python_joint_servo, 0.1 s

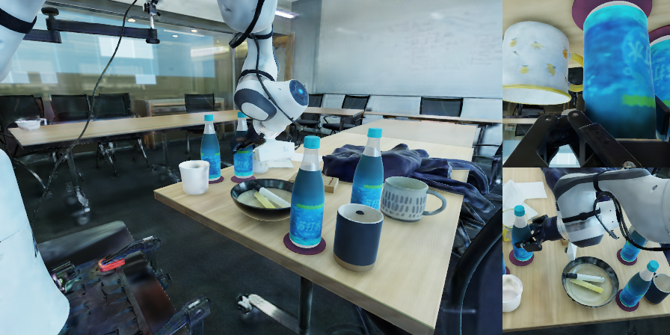R joints -18 46 40 -107 55 150 -125, 621 333 110, 9 80 -59, -99 10 -1, 66. Camera 91 -380 325, 60 74 -30, 78 -62 0
arm.servo_j([-0.312, 0.794, 0.699, -1.874, 0.963, 2.615, -2.176])
arm.gripper.move(0.066)

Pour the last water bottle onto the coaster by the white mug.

arm.servo_j([-0.327, 0.829, 0.714, -1.850, 0.970, 2.590, -2.198])
arm.gripper.move(0.026)
